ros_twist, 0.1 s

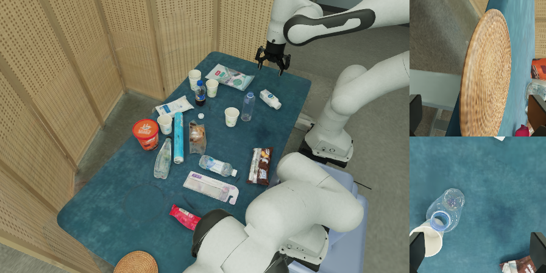R 326 -254 312, -1 0 -100, -100 2 1, 85. L 360 714 10, 65 -67 -37, 26 -26 93, 85. Camera 106 699 997, 32 -55 -78, -86 -50 0

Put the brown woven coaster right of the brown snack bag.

right_twist: {linear: {x: 0.000, y: 0.000, z: 0.000}, angular: {x: 0.00, y: 0.00, z: 0.00}}
right_gripper: {position: 0.085}
left_twist: {linear: {x: -0.002, y: -0.001, z: -0.005}, angular: {x: 0.00, y: 0.00, z: 0.00}}
left_gripper: {position: 0.085}
